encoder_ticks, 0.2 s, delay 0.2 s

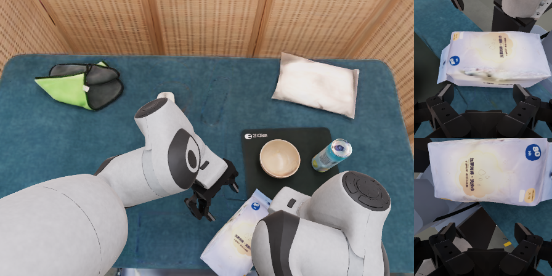R joints -17 -37 26 -170 27 119 -110, 235 -194 155, -25 14 -96, 74 -61 -28, 85. L joints -26 7 -2 -137 -46 125 90, 344 -61 138, -39 -46 -80, -77 64 1, 85. Camera 227 -11 868, 37 -1 -93, 2 -100 2
1858,1630,2344,111,2358,3399,796,85,1754,2129,2025,489,1527,3467,3072,85

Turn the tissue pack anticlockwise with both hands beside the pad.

1849,1767,2379,87,2389,3560,781,85,1746,2212,2010,493,1476,3537,3138,85
